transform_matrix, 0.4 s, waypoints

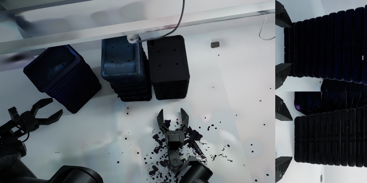R 426 122 24, 89 39 -23, 40 -91 0, 82. L 246 655 38, 86 -34 -39, -37 -93 0, 82. Camera 135 55 960, 31 25 -92, 39 -92 -12
right matrix: 0.207 0.404 0.891 0.426 0.092 -0.915 0.393 0.122 0.974 0.000 -0.227 0.024; gripper: 0.082
left matrix: 0.362 -0.365 0.858 0.246 -0.143 -0.931 -0.336 0.655 0.921 -0.001 -0.389 0.038; gripper: 0.082

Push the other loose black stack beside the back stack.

right matrix: 0.208 0.403 0.891 0.427 0.092 -0.915 0.393 0.122 0.974 0.000 -0.228 0.024; gripper: 0.081
left matrix: 0.355 -0.350 0.867 0.249 -0.130 -0.937 -0.325 0.642 0.926 0.002 -0.379 0.008; gripper: 0.080
